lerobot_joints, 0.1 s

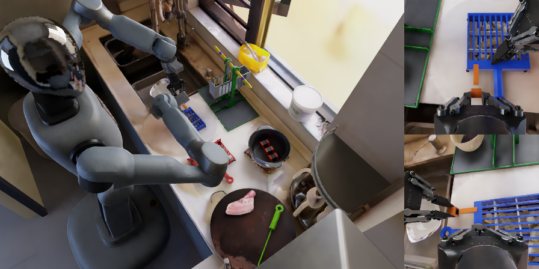R joints 12 68 -69 106 134 7 60, 442 116 245, 41 35 -84, 7 -93 -35, 0. L joints 140 40 -85 -92 -46 26 45, 475 182 241, 2 -31 -95, -100 -7 0, 20. Camera 57 -670 1413, 29 45 -84, 84 -54 0
{"right_j1.pos": 12.1, "right_j2.pos": 68.4, "right_j3.pos": -68.6, "right_j4.pos": 106.1, "right_j5.pos": 134.3, "right_j6.pos": 6.6, "right_j7.pos": 60.2, "right_grip.pos": 0, "left_j1.pos": 139.7, "left_j2.pos": 40.4, "left_j3.pos": -84.7, "left_j4.pos": -92.1, "left_j5.pos": -45.6, "left_j6.pos": 25.9, "left_j7.pos": 45.0, "left_grip.pos": 19}

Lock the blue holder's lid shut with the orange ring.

{"right_j1.pos": 11.8, "right_j2.pos": 68.5, "right_j3.pos": -68.9, "right_j4.pos": 105.8, "right_j5.pos": 134.5, "right_j6.pos": 6.5, "right_j7.pos": 60.3, "right_grip.pos": 0, "left_j1.pos": 139.8, "left_j2.pos": 40.9, "left_j3.pos": -84.9, "left_j4.pos": -92.2, "left_j5.pos": -46.0, "left_j6.pos": 26.3, "left_j7.pos": 44.6, "left_grip.pos": 0}
